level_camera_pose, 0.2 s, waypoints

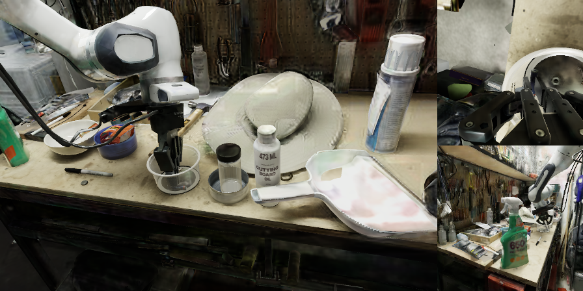R -134 421 502, 0 93 -37, 10 37 92, 13. Camera 449, -5 56 83, 100 8 0
R467605376500593463510537592013

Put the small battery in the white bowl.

R467608376500594466513534593014
